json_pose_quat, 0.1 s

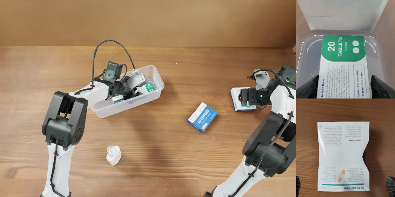R 418 -471 88, 42 3 -91, 5 -100 -1, 92. L 484 -15 19, 25 -71 -65, -93 -37 4, 56. Camera -17 -37 903, 47 -1 -88, 0 -100 1
{"right": {"position": [0.418, -0.471, 0.088], "rotation": [0.009, -0.977, -0.026, -0.213], "gripper": 0.092}, "left": {"position": [0.484, -0.015, 0.019], "rotation": [0.249, 0.757, -0.504, 0.334], "gripper": 0.056}}

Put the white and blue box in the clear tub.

{"right": {"position": [0.417, -0.471, 0.088], "rotation": [0.008, -0.977, -0.026, -0.213], "gripper": 0.093}, "left": {"position": [0.490, -0.017, 0.069], "rotation": [0.243, 0.747, -0.507, 0.354]}}
